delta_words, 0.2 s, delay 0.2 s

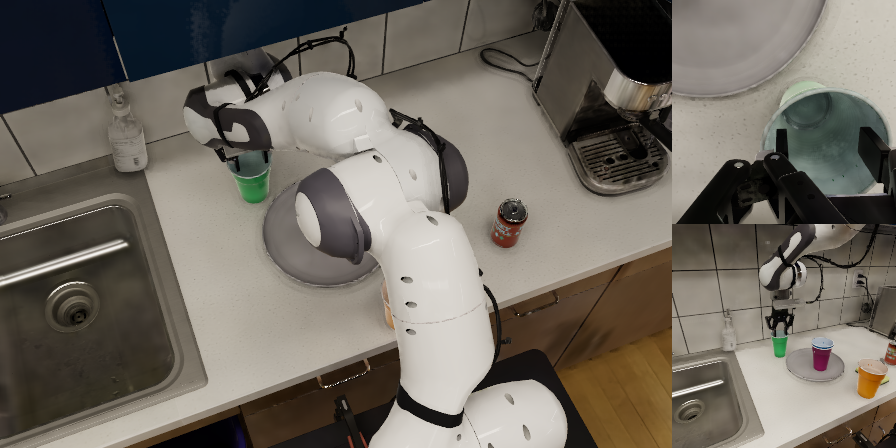R -167 1180 893, 1 100 -2, -93 0 -36, 53. Camera 1427, 0 85 53, 100 0 0

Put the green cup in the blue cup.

R left 1 down 13 away 1 tipaway 1 tipleft 1 open 1
